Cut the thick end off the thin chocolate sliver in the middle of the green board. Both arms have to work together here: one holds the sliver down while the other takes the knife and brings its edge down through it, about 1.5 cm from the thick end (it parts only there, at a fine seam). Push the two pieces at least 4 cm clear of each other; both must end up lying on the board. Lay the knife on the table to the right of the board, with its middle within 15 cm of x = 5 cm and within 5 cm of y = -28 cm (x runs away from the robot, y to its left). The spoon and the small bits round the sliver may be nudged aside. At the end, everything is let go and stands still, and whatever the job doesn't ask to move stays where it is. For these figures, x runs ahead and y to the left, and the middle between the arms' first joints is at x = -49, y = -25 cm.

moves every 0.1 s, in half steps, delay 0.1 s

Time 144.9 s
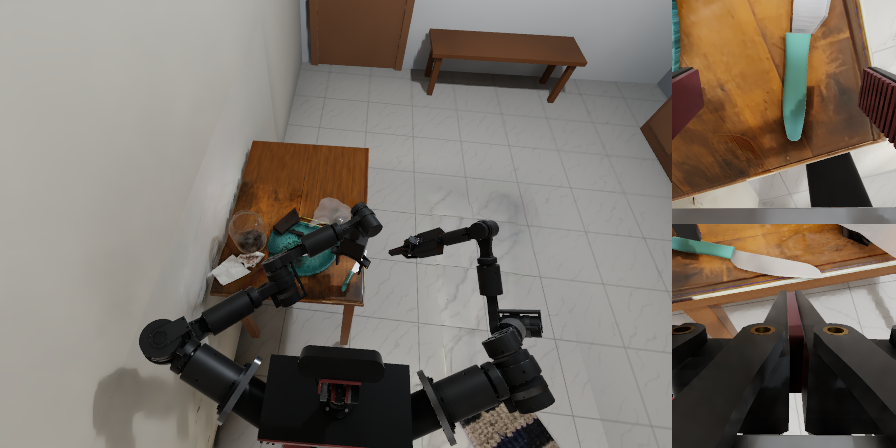C557 R559806416435574517527501596000e641781337 L518820403495600492591501458087e459735363

L504498500
hold
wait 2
Le495478508
Le489458513
L494502504e493448513
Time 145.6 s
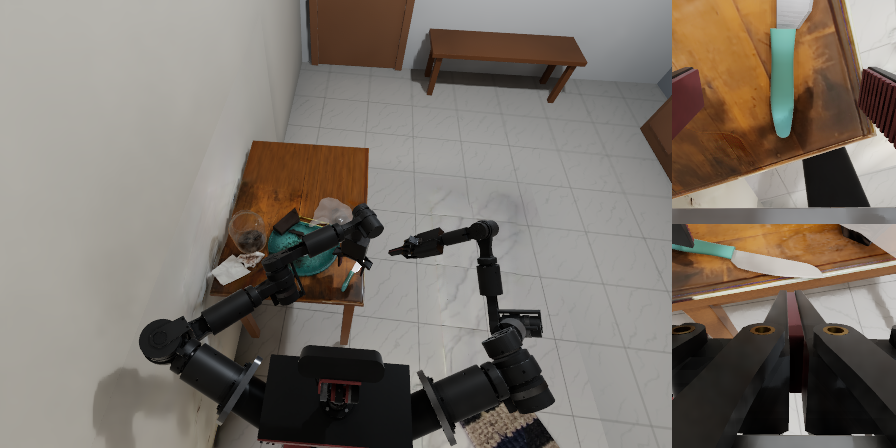C557 R559806416435574517527501596000e641781337 L520819400496600491590499456087e459733363

L491502515e493440513
L493504519e497426512
L489506521e499432510
L486508523502494500500e499448508
L482512525500492500500e498464506
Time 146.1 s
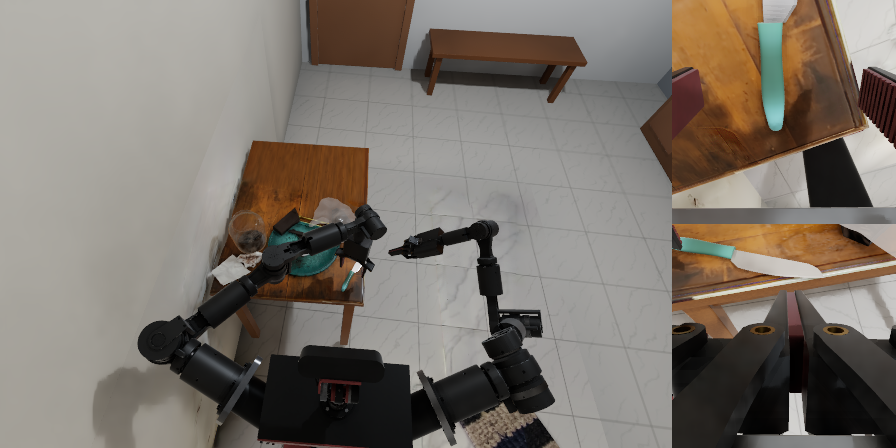C557 R559806416435574517527501596000e641781337 L521818399496600492589499454087e459724364

L482510525500492500500
L490504525502494500500
L495504518
L497506516502494498500e491498509
L497506514
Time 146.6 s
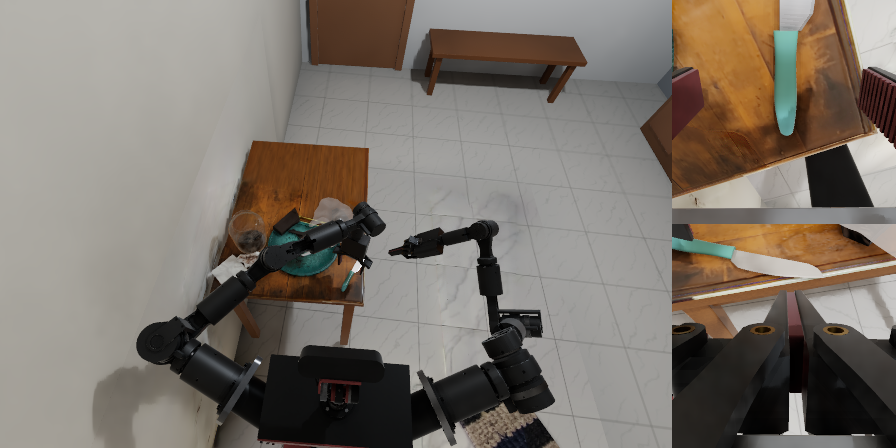C557 R559806416435574517527501596000e641781337 L519818401495600492589500455087e460720364

L497504516
L497502512
L498502506
hold
hold
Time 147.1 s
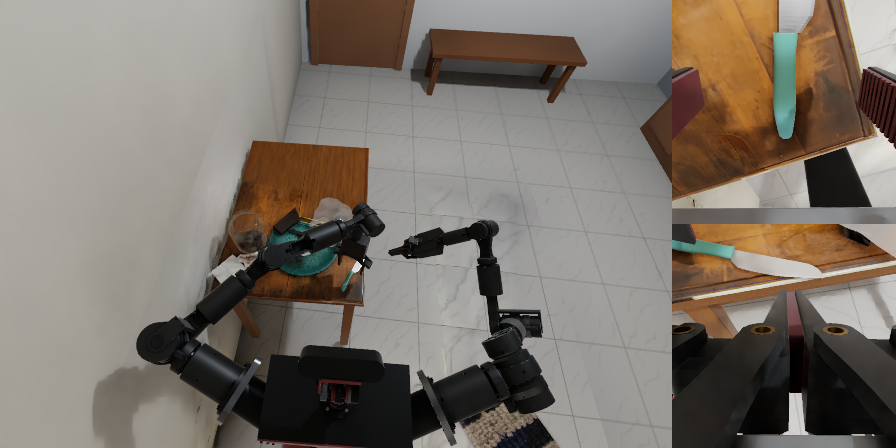C557 R559806416435574517527501596000e641781337 L520818402496600492590500456087e459720365

hold
hold
L498506494500500500463
L495512488500500500463
L491526479500502500471
L486536473500502500491
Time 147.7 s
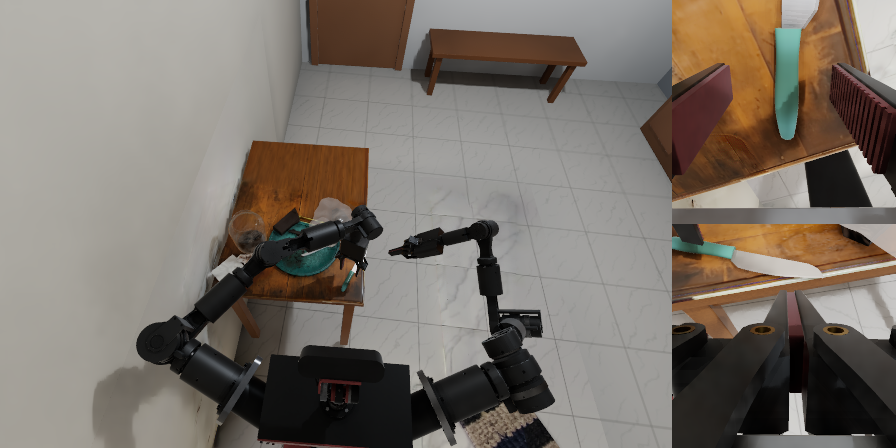C557 R559806416435574517527501596000e641781337 L519821400496600492590500456052e456718368

L486538471500504500506
L488536473
L491530483
L493524490
L496516496
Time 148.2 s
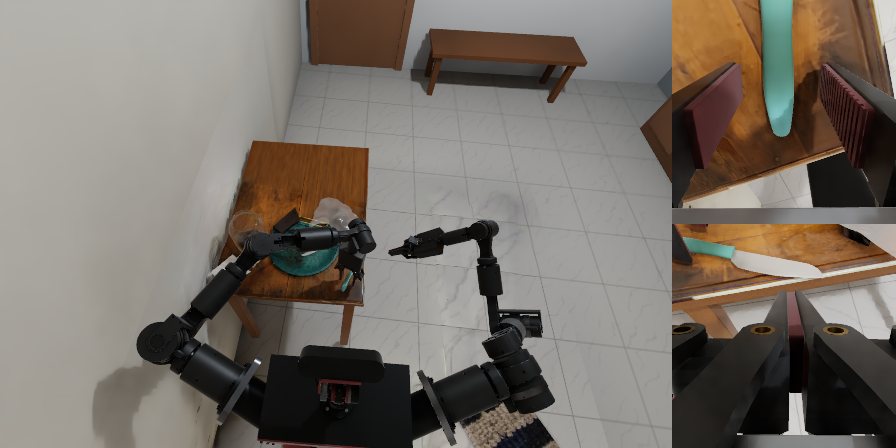C557 R559806416435574517527501596000e641781337 L517828394497600493589499454048e450717373

L498510498
L500506500
hold
hold
hold
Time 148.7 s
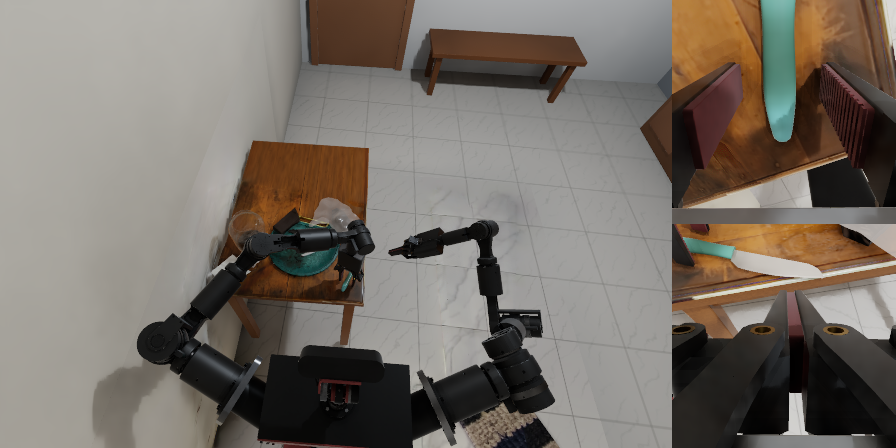C557 R559806416435574517527501596000e641781337 L517830394497600493589499455048e449718373

hold
L498504500
L498510500
L498508500500500500460
L498504500500500500460
L500500500500500500462
L500500500500500500482
L500500500500500500483
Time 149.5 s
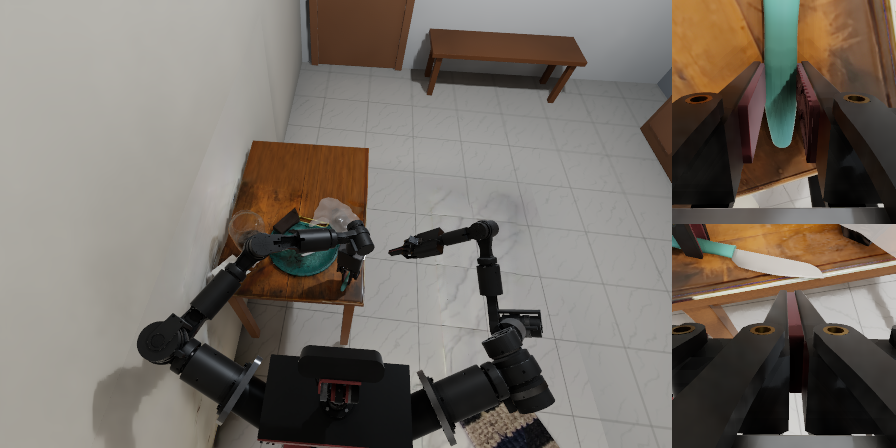C557 R559806416435574517527501596000e641781337 L516831395497600493590500455018e449719373

L500500500500500500483
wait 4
L502494502
L502488502
L498472504502500502490
L495458508504502504490
L483446511509506507490
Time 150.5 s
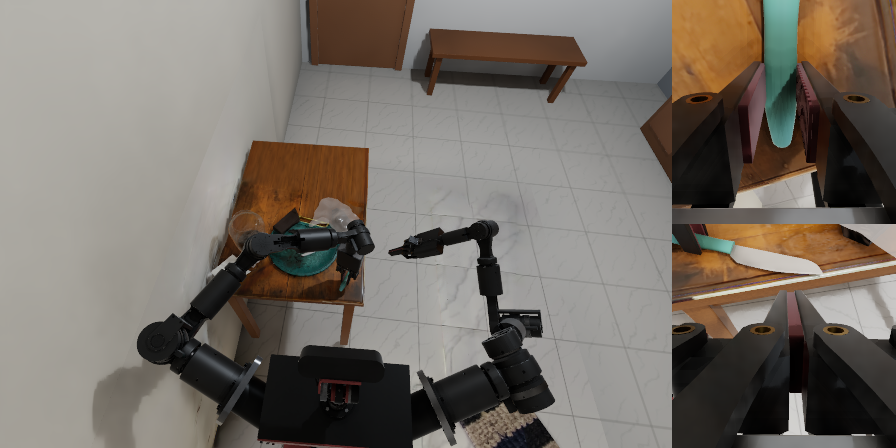C557 R559806416435574517527501596000e641781337 L515829395495600493589501455018e449717373

L469438514513508511490
L449440520519514521490
L435446522522520527490
R488500505 L425460521524524532490
R475500510 L421470521527524536490
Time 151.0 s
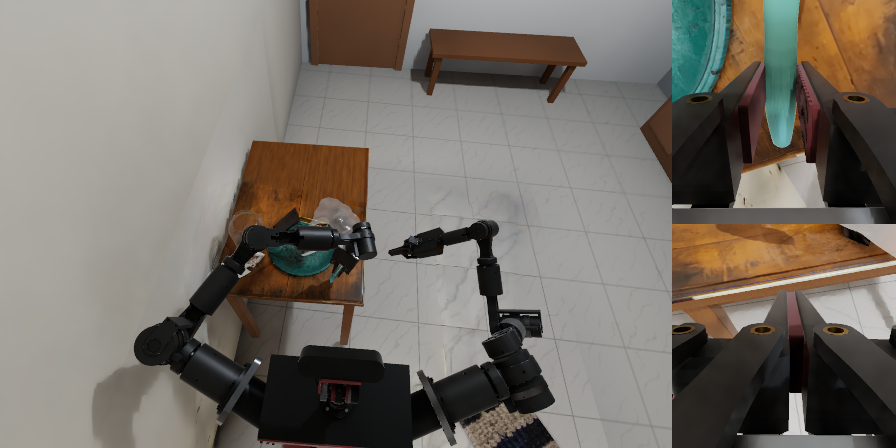C557 R559806416435574517527501596000e640781338 L504816398479597509581522446018e450706372

R439502522 L419476524529524538490
R410502532500498500500 L423478521529526538490
R390500540 L423480523529526536490
R385500542 L425482521531526536490
R380500540500498500500 L423482521531526538490
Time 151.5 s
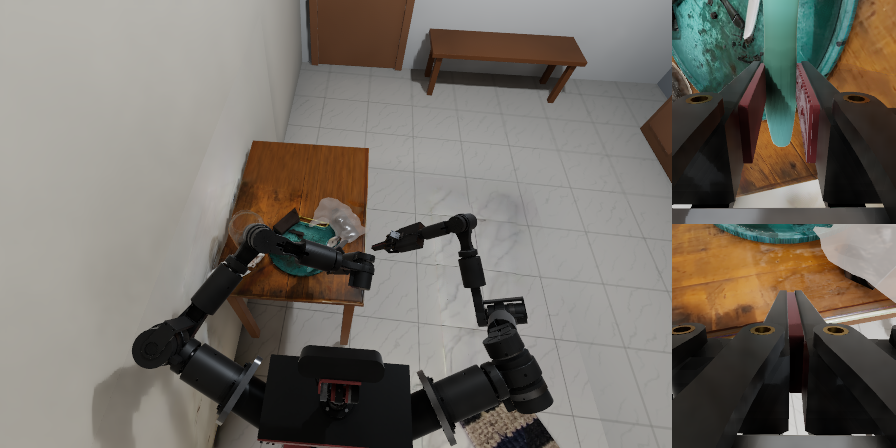C557 R540807423435574517526501597000e628779345 L483810405455580539555560442018e455701367

R378500540 L423486521531526538490
R378500540500496500500 L423488523531526536490
R380500540 L423492521531528536490
R380500540 L423492521531528536490
R378500540 L423494521531528536490e516560493
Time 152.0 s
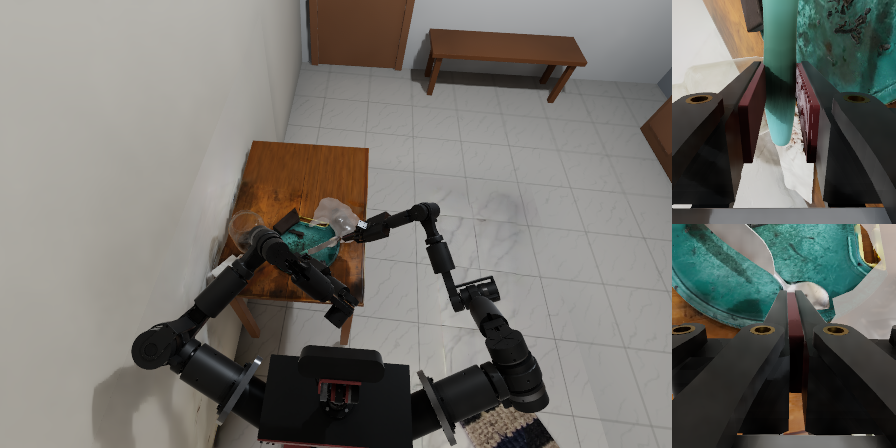C557 R510808434435575515525502597000e606771355 L463806411447548570520587455018e462704361

R388504532500498500500 L421498519531530536490e508576501
R397510525 L419504518529530536490
R418522510 L425506517524528532490
R434530497 L433506517520526529490e485584511
R445536492 L447508516513520521490e466574528
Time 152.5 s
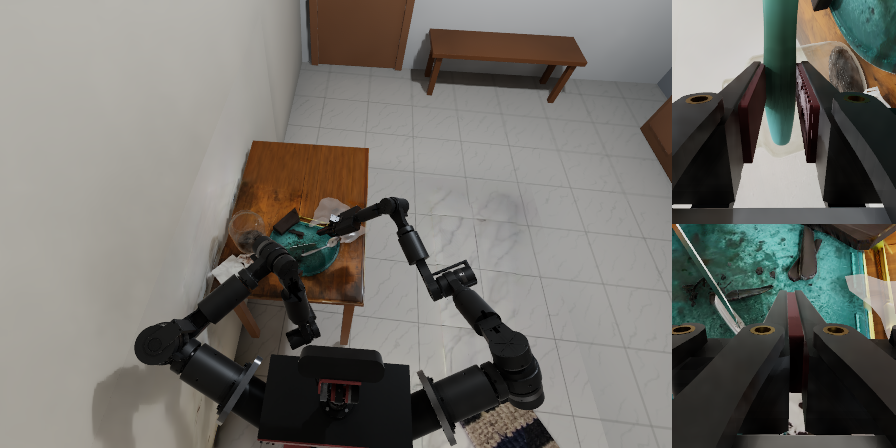C557 R485811440435574515524501597000e587760359 L444806417458512590484596479018e465720359

R449540489 L455514513509514515490
R453542487 L467510512505510510490
R453536487 L477508510503508508490e466532524
R465528490 L484506507502506504490e460528531
R478518494 L484506505
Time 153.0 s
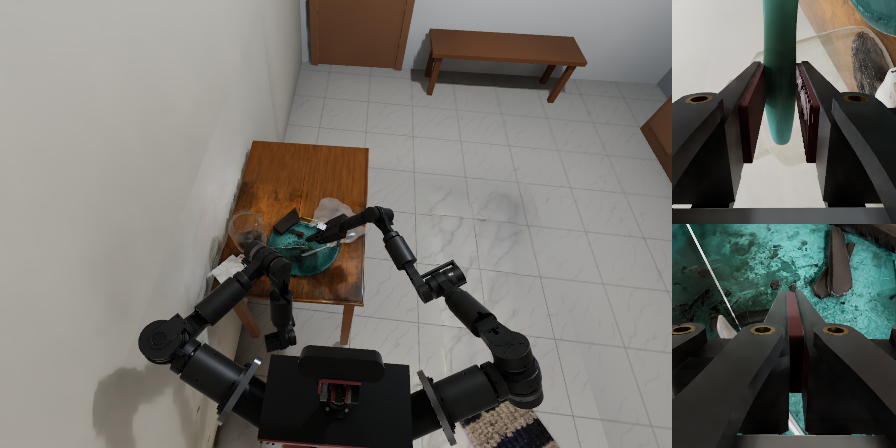C557 R474821438435575515524502597000e578758357 L436808420469502595472595489018e459733364

R490508499 L494502502
R496502498
hold
hold
R496504500 L500500500
R492506499 L498502502
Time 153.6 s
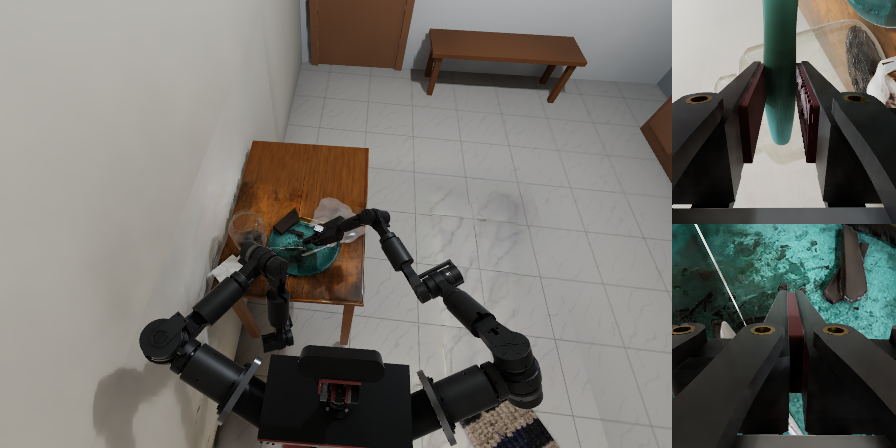C557 R471823437435575515524502597000e576757357 L434809420469502595471595488018e456735366

R486510497 L496506502498498500490
R482514495 L494508502e471510520
R488514495 L496508502498496500490e467514522
R494512496 L492510503
R500512500 L496508502
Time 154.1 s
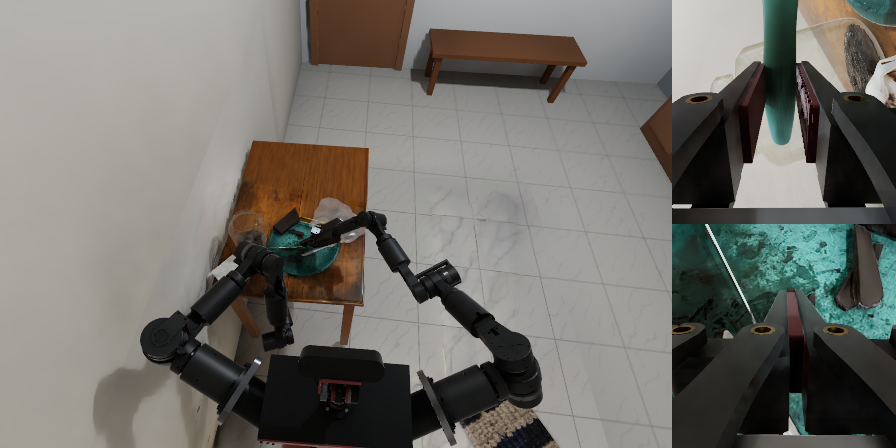C557 R469826436435575515524501597000e574756356 L434810421467503595471595487018e453737368

R500512500 L498506502
R500510500 L498506500e483510509
R500508500 Le479510511
hold
hold
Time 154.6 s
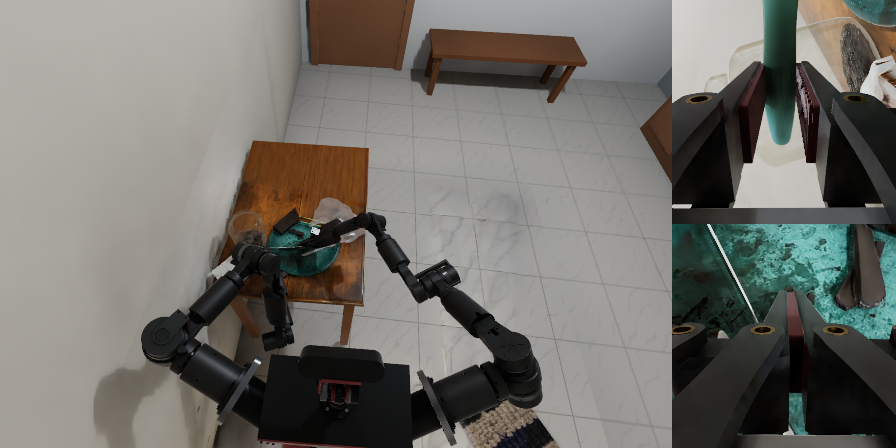C557 R468827437435574515524501597000e573755356 L433811421467503594471595487018e450738370

hold
hold
L502502500
L502504500
L500508498
L500510498
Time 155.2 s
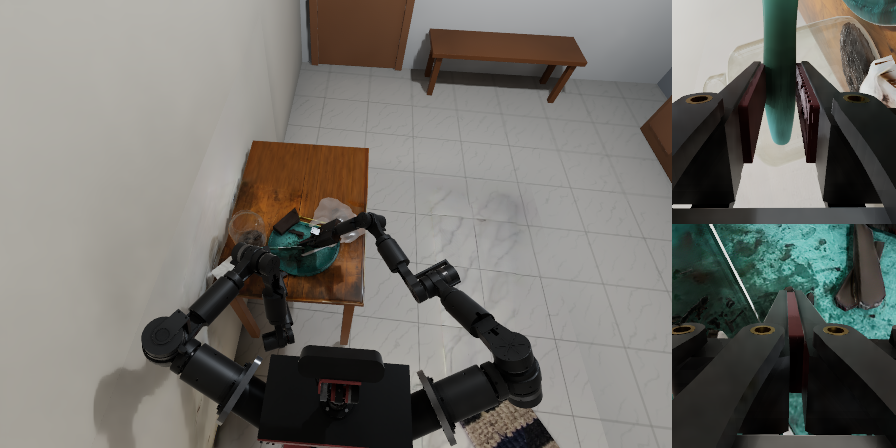C557 R468827437435574515524501597000e573755356 L433811422467503594471595487018e449739370

L500512500e486514505
L500512500e482516505
L498512498
L498508500
hold
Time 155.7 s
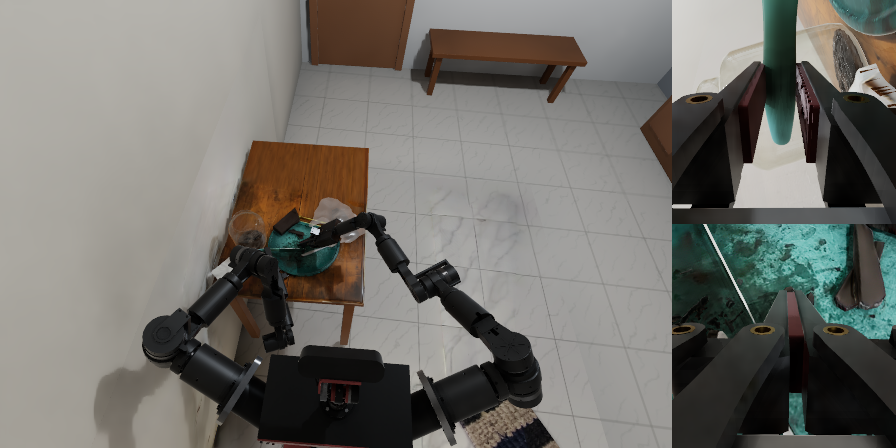C557 R468827437435574515524501597000e573755356 L434813421467502594472595488018e448742370

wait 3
L500502496
L501502492
L501502490
L499502490
L500500494
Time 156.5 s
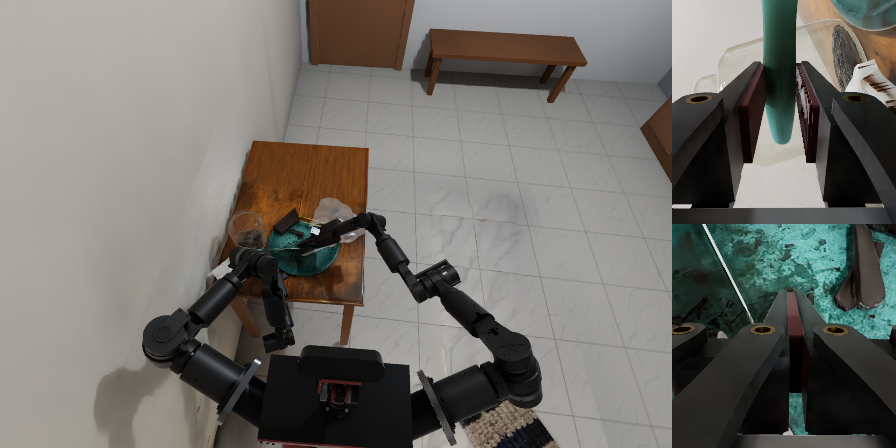C557 R468827437435574515524501597000e573755356 L433814421466502594472595488018e447743370

Le490504505
Le490504505
hold
hold
hold
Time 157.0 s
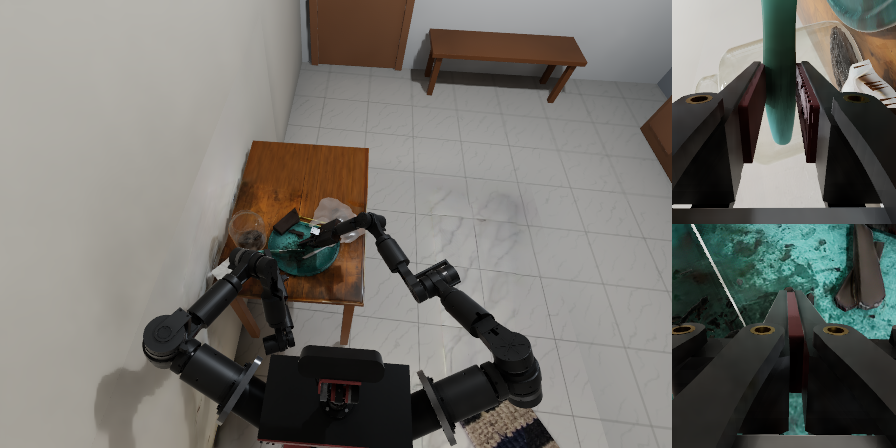C557 R468827437435574515524501597000e573755356 L434814420467502594472595488018e447744370

L502500496
L503500492500498498490
L505500482500494498490
L506500474500494498490
L508502467502494498490
L508502467502492498490e495524490
